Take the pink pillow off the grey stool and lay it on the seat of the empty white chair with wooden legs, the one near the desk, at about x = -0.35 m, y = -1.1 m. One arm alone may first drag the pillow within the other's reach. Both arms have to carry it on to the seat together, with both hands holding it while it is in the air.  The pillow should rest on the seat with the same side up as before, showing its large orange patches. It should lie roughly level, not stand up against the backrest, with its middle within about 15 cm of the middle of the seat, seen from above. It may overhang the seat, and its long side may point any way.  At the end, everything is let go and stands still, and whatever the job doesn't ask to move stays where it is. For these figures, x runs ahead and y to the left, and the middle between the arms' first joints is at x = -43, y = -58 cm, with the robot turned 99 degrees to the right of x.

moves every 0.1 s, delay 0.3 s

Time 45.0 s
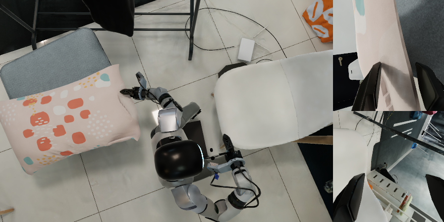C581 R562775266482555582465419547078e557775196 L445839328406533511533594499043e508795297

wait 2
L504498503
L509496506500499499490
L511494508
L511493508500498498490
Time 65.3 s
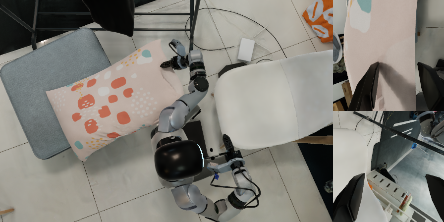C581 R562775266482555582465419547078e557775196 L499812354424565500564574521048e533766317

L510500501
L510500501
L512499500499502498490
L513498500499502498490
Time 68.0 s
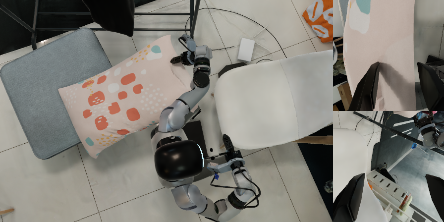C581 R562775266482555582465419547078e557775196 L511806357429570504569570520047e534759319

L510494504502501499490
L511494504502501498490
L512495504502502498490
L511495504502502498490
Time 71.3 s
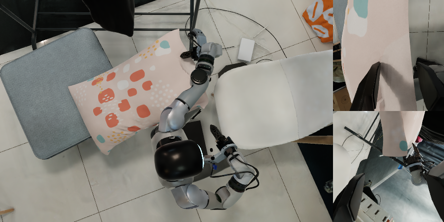C581 R550779277463556574449421534078e560776210 L522800361434574512574564520045e532754321

R491507509499493498500
R492506508499493498500
R490505510499493498500
R492505508499494498500
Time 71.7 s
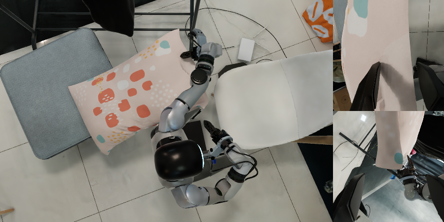C581 R545781282455557569442423526078e560776217 L522800361434574512574564520045e532754321

R493504507499495498500
R494504506500495498500
R494504506500495498500
R493504506500495498500
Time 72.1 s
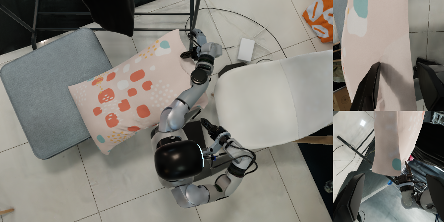C581 R542782285451558565439424522078e560775221 L522800361434574512574564520045e532754321

R495503504500496498500
R497502502
hold
hold
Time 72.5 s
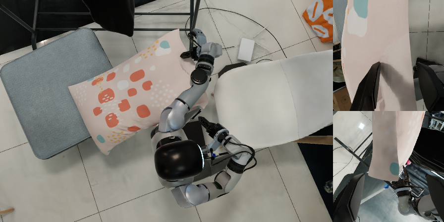C581 R540783287448559563437425519078e560775224 L522800361434574512574564520045e532754321

hold
hold
hold
hold
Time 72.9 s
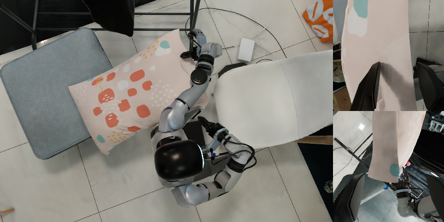C581 R540783287448559562437425518078e560775224 L522800361434574512574564520045e532754321

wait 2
R499507502504504503500
R497515503508508505500
R497518505512512506500
R500517506513513504500
R502510504509509501500
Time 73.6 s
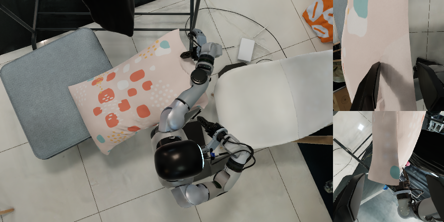C581 R539786288448555565441422518078e556779224 L522800361434574512574564520045e532754321

R503508506508508500500e483514497
R501508507508507500500e484511497
R499510509508508502500
R500506506505505501500
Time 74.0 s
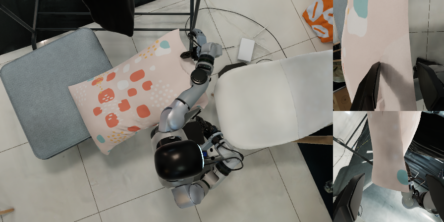C581 R538790289453543577447416514078e546790224 L522800361434574512574564521045e532754321

R500504505504504500500
R499504505504503500500e495504494
R497505507505504501500e494505491
R497506507505504501500
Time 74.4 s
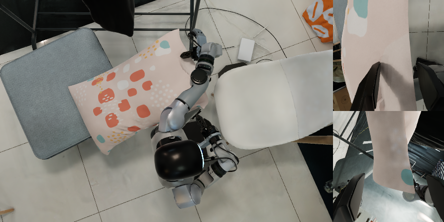C581 R539793292458536583450414512078e541793224 L522800361434574512574564521045e532754321

R494503509507504502500
R496502506504503501500
R496501503e501501494
R496499501e504499495
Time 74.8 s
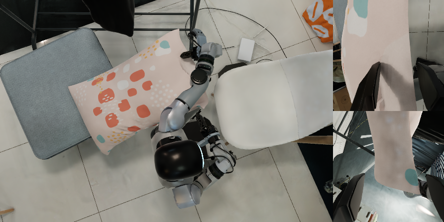C581 R539795294463530588453412510078e539794221 L522800361434574512574564521045e532754321

R494498501
R493494502503498502500
R494496501502498501500
R495498500
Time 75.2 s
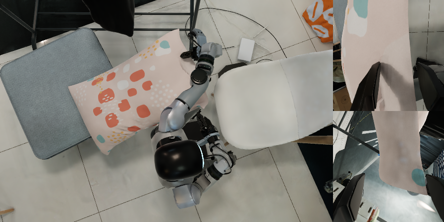C581 R540796295465531589452413511078e539795220 L522800361434574512574564521045e532754321

R497499500
hold
hold
hold
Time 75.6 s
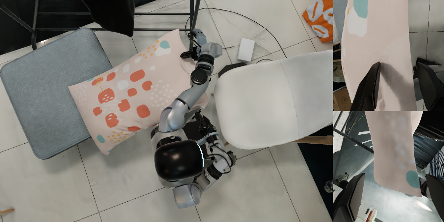C581 R538795295463528589453412508078e539795220 L522800361434574512574564521045e532754321

R498502506499501499500
R496503512497501499500
R494506516496502498500
R495510516495502498500
R495510516496503497500
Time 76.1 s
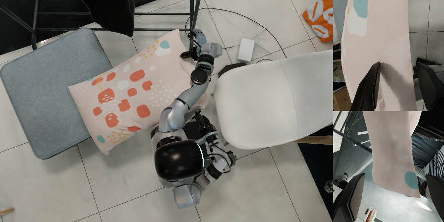C581 R537794297463528589453412508078e538795221 L522800361434574512574564521045e532754321

R495511517496502497500
R496511517496502498500e501498507
R495512517496502498500e503497506
R497508511
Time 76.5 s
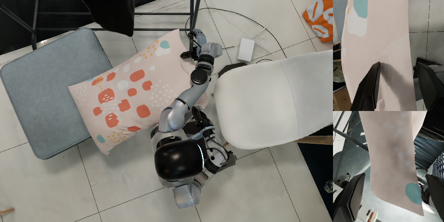C581 R534796302466532588451414513078e537794225 L522800361434574512574564521045e532754321

R497506510
R498505510
R498506511499501498500
R499506508
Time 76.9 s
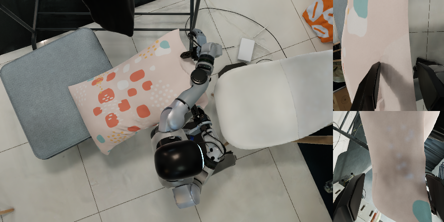C581 R533799306467535588451414516078e537794227 L522800361434574512574564521045e532754321

R500506506e507497499
R499507506e508497499
R498507507
R498508508498502500500
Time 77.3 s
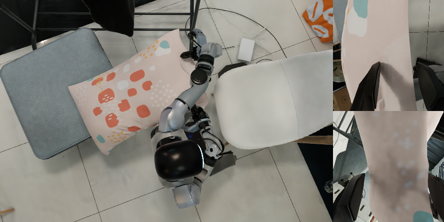C581 R532799310468535588450415515078e537793229 L522800361434574512574564521045e532754321

R499508505497501499500
R501507503497501498500
R501506501498501498500e505498499
R502506500498501498500e505498499
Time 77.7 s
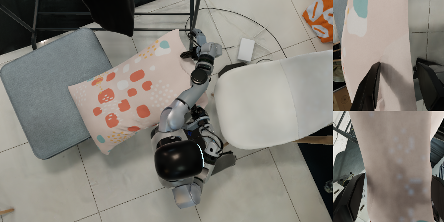C581 R531800312469534589451414516079e539792229 L521800362433574512574564521045e532754321

R501505500
R501505500
R501505500
R501505499
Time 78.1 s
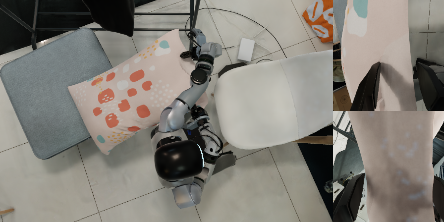C581 R531800312469534589451414516079e539792229 L521800362433574512574564521045e532754321

R501505499
R501504499
R501505499
R501504499
R501504499
R501504499
R501504499
R501504499
R501504499
R501504499498500499460
R501504499498500499460
R501504499498500499460
R501504499499500499460
